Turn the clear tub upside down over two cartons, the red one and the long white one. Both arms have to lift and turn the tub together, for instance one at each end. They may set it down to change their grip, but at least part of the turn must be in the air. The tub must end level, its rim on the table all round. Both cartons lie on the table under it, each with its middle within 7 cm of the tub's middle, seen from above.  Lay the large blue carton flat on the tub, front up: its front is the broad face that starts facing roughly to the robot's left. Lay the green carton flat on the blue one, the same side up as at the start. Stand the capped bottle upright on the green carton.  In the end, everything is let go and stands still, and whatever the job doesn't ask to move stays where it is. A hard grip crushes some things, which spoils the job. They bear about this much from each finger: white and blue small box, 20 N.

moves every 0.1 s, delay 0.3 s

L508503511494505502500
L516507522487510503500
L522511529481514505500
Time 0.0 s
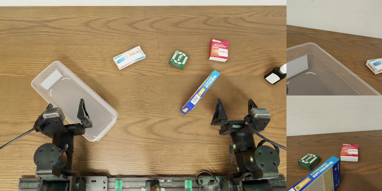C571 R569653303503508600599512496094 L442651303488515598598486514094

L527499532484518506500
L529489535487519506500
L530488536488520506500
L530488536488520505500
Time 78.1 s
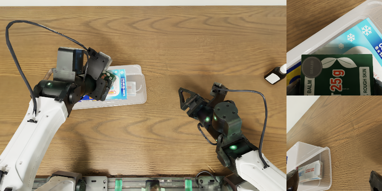C571 R538671313463548580572569491070 L470661324525583549589500454063

R526474511512488489500 L500503498
R529475511512487488500 L500503498
R533476511512487486500 L500503498
R535478512511487485500 L500503498
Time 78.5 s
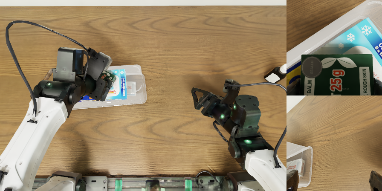C571 R549671315465553577580560496070 L470661324525583549589500454063

R525479510511488488500 L500502499
R526479510512488487500 L500502499
R532480510511489486500 L500502499
R539480512511489485500 L500502499
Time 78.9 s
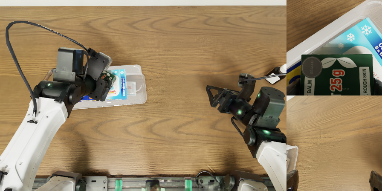C571 R562670317466556575587549504070 L470661324525583549589500454063

R530480511511490487500 L500502499
R530480510510488488500 L500502499
R534481510508486488500 L500502499
R542480513509485487500 L500502499
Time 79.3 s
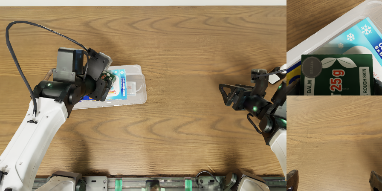C571 R574669319467558574592538511070 L470661324525583549589500454063

R532480512511487488500
R532480511511486488500
R536481510508485489500
R545482513508484487500
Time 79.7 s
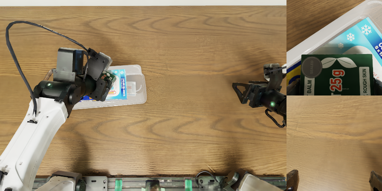C571 R586668321464563569593530521070 L470661324525583549589500454063

R536483512510487488500
R536483512510486487500
R538484510508486488500
R548485513508486487500
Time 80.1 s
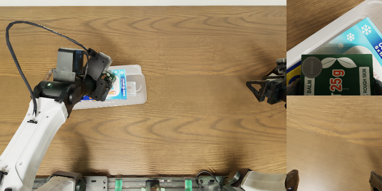C571 R597666323460567563592524532070 L470661324525583549589500454063

R539488510508489488500
R540490509507489487500
R542490507504488487500
R551492509504487486500
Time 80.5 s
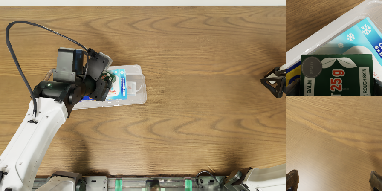C571 R608664326457569558588517545070 L470661324525583549589500454063

R542495507504490487500
R541499507504490487500
R540500506503490488500
R542502508503490488500
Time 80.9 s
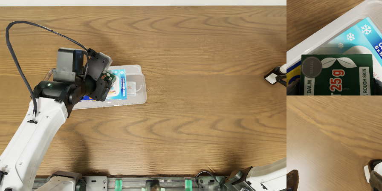C571 R620663328456573552582510556070 L470661324525583549589500454063

R539504505502492489500
R528502503502495491500
R520505502502496492500
R514507501502497494500
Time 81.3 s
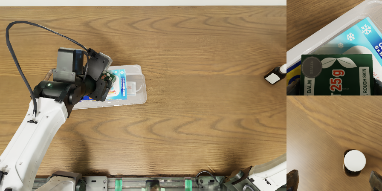C571 R630664331456577547576504565070 L470661324525583549589500454063

R512508501501497495500
R511508502501498495500
R510507503501498495500
R509505504502498496500
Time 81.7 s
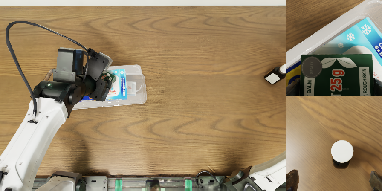C571 R633667331458579544572500569070 L470661324525583549589500454063

R509506505502499496500
R509506505502499496500
R508503504502499496500
R506501504502500497500
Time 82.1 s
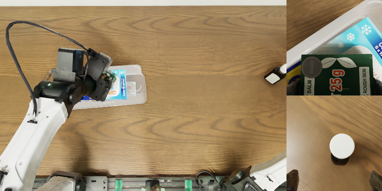C571 R635670331458580542570499572070 L470661324525583549589500454063

R506499504502501498500
R505498504
R505498504
R505498504
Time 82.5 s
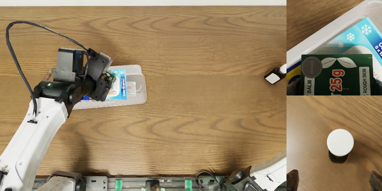C571 R635671331459581542569498572070 L470661324525583549589500454063

R504498504
R503498503
R502499502
hold
hold
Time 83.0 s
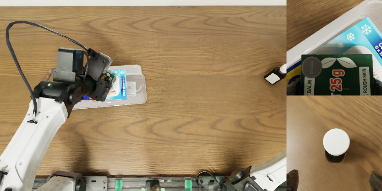C571 R636671332460581543569495572070 L470661324525583549589500454063

hold
hold
hold
R493511503500507500500 L500501500500500501526
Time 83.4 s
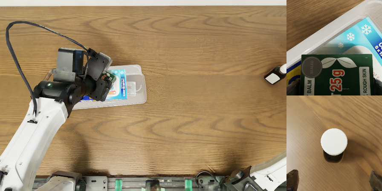C571 R637671332460581543569496572070 L470661324525583549589500454063

R485523506501515500500 L500501500500500501526
R473528504498518504500 L499481502502500500514
R470517507497518505500 L495466501
R478504507498514504500 L495462504504498501500
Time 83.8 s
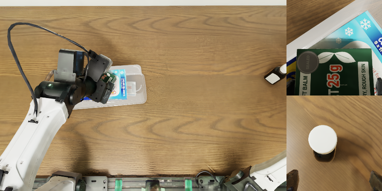C571 R638678335466581548573490568070 L471663323527584547588498452087

R484500503498510503500 L490451510509497496500
R488500502498506502500 L484438513514496491500
R490501502499503500500 L482429513516496487500
R491498501 L477439512518498485500
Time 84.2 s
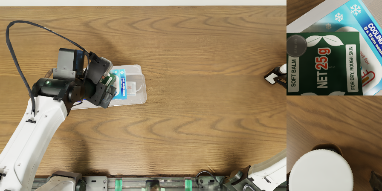C571 R631686338470581551582495557070 L469662318525589539588495454088

R492497497 L471454510518500484500
R494495496 L468466506517501484500
R495495496499500499494 L468474505513501493500
R495495496499500499494 L468479504510500501500
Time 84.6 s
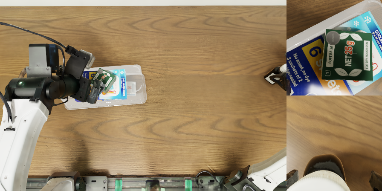C571 R630688340470580552584496554070 L458651320533582547592484463088

R495495496499500499488 L464481506508499508500
R496494497500500498488 L472480510508499508500
R498492499501500498488 L468476515508498511500
R500493500501500498488 L464474516507496513500
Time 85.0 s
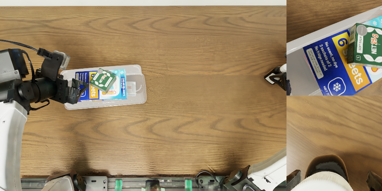C571 R629688339470581551584497554059 L447651318535579549592479468088

R500497500500500499488 L459474517507495514500
R500501499500500500488 L462476515506495513500
R500502499500500501488 L473476513507497511500
R500501500500500501488 L476476512507498510500
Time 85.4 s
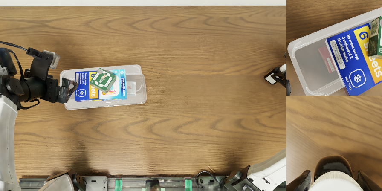C571 R629686339472581551584495554040 L438651320528582549595484472088

R500501500500500501488 L477475513507498510500
R500501500500500501494 L476474513507498510500
R500501500500500501494 L478475513507498509500
R500501500500500500494 L479475512507498509500
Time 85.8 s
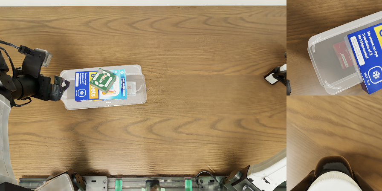C571 R629686339472581551584495554032 L433651320523584549596488475088

R500501500500500500504 L480475512507498509500
L481475512507498509500
L480474512507498508500
L483475511507498507500
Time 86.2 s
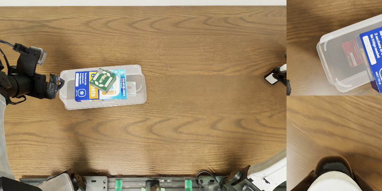C571 R629686339472581551584495554032 L429651321519586548597492477088

L486476511507499507500
L489476511508500507500
L489476511508500506500
L490476511508500506500
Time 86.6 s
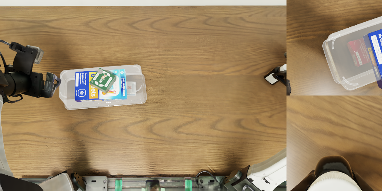C571 R629686339472581551584495554032 L427650321516586548598493479088

L490476511508500506500
L492480509507500505500
L494486506505500504500
L497491503503500502500
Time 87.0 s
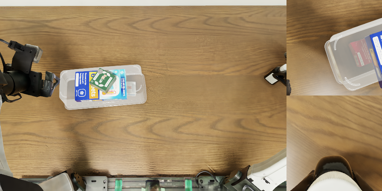C571 R629686339472581551584495554032 L425648323514586550598496479088

L498493501
L499495500
L500496500
L501497500
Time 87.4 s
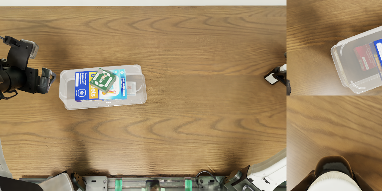C571 R629686339472581551584495554032 L424646324512584552598499479088

L501497500
L501498500
hold
hold
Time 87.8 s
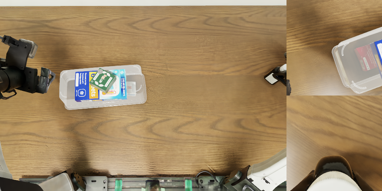C571 R629686339472581551584495554032 L424645324512584553598500479088

hold
R492486498
R484471497501499501500
R472465496504499501500
R465459499508498499500
R461459501510498499500
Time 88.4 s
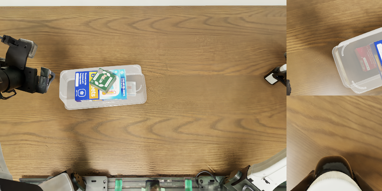C571 R627686337471581550584497554032 L424645324511584553598500479088

R471467503508498501500
R469472502508499502500
R465475501509499502500
R457472498509498503500
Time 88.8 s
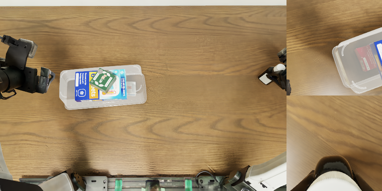C571 R616678335471580553582493556032 L424645324511584553598500479088

R467472502508498503500
R468473502508498503500
R465475501509499502500
R456475498509498503500
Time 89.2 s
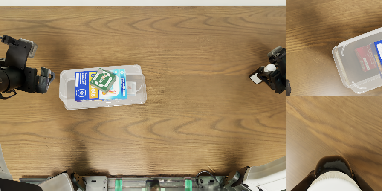C571 R605674334469576557581490557032 L424645324511584553598500479088

R466475500508499503500
R467476499507499504500
R465477499507499503500
R457476497508498503500
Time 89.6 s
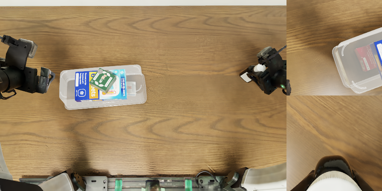C571 R594670333468572561580486558032 L424645324511584553598500479088

R468478499507499503500
R470479498506500503500
R468480498506500503500
R460478496507499502500
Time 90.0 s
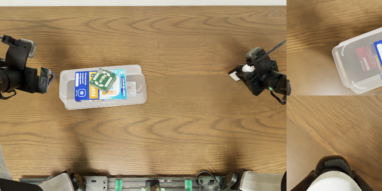C571 R582666332465568565579483560032 L424645324512584553598500479088

R471480499506500502500
R473481499505501501500
R470482498506502501500
R463480496507501501500
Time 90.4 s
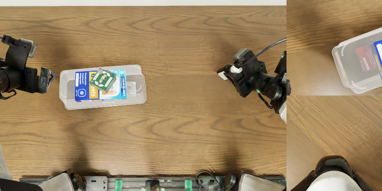C571 R570662331461562568577481561032 L424645324512584553598500479088

R474481498505502501500
R475482500504503501500
R472483500505503501500
R465481498506502501500
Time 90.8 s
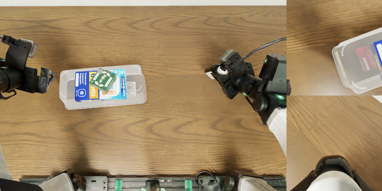C571 R558658329459558570575479562032 L424645324512584553598500479088

R476482500505503501500
R477483501501504500500
R473483501498504499500
R465478501497503499500
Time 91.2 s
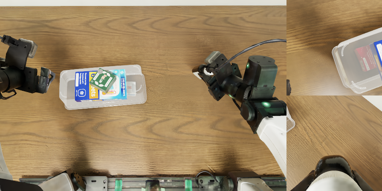C571 R546655328456555571574477563032 L424645324512584553598500479088

R476471508501504500500
R476469512502505500500
R472474510499505499500
R463475508498504499500
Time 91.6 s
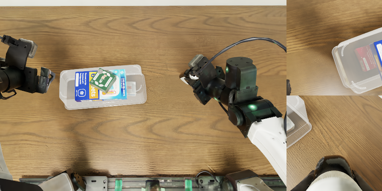C571 R535654324455560566572481566032 L424645324512584553598500479088

R474475510500504500500
R474474511501505500500
R470474510500505499500
R461473509499503499500
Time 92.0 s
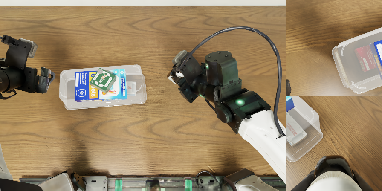C571 R524652323456565562571483568032 L424645324512584553598500479088

R471475510500504501500
R472475511501505501500
R469475510499504500500
R459474508499503500500
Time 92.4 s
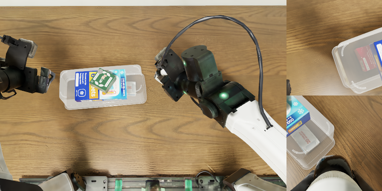C571 R513650322456569558570486570032 L424645324512584553598500479088

R469475510501503501500
R470475509501504501500
R468475509499504500500
R458474508499503501500
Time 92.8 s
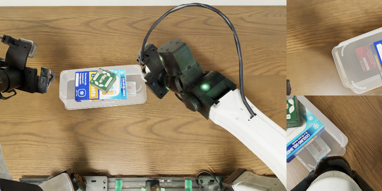C571 R502647321457573553569489571032 L424645324512584553598500479088

R467477508501503502500
R468478508500503502500
R466479507499503500500
R457478507499502501500
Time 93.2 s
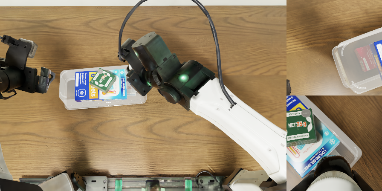C571 R491645321458576549569491572032 L424645324512584553598500479088

R467480506
R468484507500502502500
R470487507500503501500
R466489507500502501500
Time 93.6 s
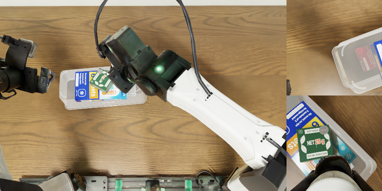C571 R479643320459580544568495574032 L424645324512584553598500479088

R475491504
R483495506502502502500
R491498507503503502500
R492500507503503502500
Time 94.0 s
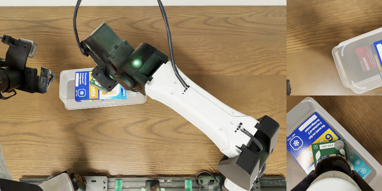C571 R470643320460582540567497574032 L424645324512584553598500479088

R494504505503502501500
R496507503
R498508503
R498505504
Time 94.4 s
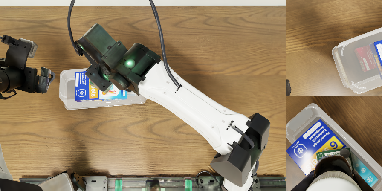C571 R467644321457581541568498573032 L424645324512584553598500479088

R499507504502502499500
R499507504
R499504504502502499500
R500502503
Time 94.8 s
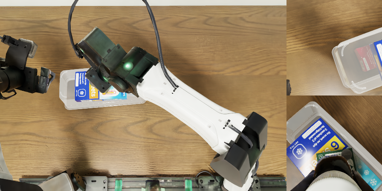C571 R467647320458581541568498573032 L424645324512584553598500479088

R500502503
R500501503
R501501503
R500501503
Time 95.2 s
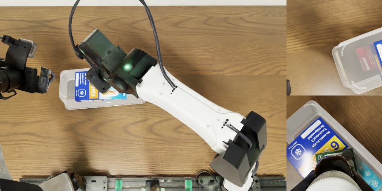C571 R467648321458581541568499573032 L424645324512584553598500479088

R500501503
R501501503
R501501503
R501501503
R500501503
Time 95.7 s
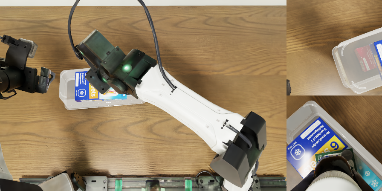C571 R467648320458581542568497573032 L424645324512584553598500479088

R500501503
R500501503
R500501503
R500501503
R500501502
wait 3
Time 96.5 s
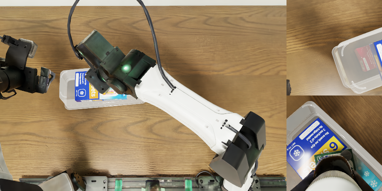C571 R467648321459581543569497572032 L424645324512584553598500479088

hold
R500501499500500500535
R500501500500500500535
R500499499500499500518
R500495497
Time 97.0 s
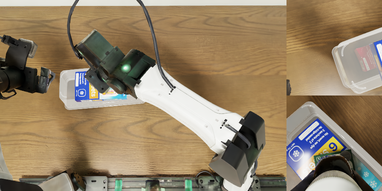C571 R467648321460581543569496572048 L424645324512584553598500479088

R499494497
R500494497
R509480490
R518465483
R527457477503498503500
R530452476509498505500
